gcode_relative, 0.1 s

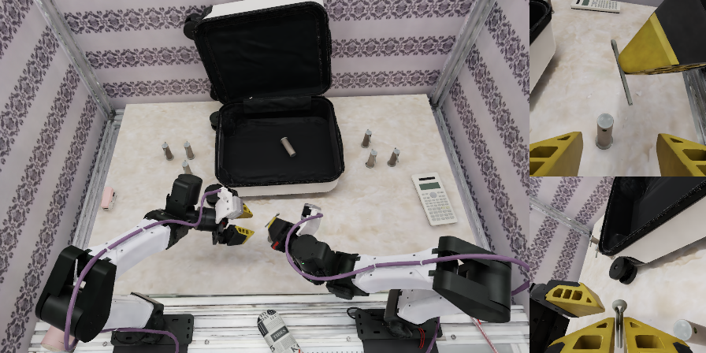R 219 -14 150, 81 51 -28, 12 -61 -78, 3. L 221 55 136, 4 -91 -41, -99 -9 10, 45. Camera -174 -15 977, 54 3 -84, -2 -100 -4

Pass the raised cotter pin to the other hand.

T1 G91 G1 X2.1 Y1.9 Z2.9 A3.8 B0.4 C-1.7 S0.0
T2 G91 G1 X0.8 Y-1.8 Z2.2 A-0.2 B-0.1 C0.5 S44.7
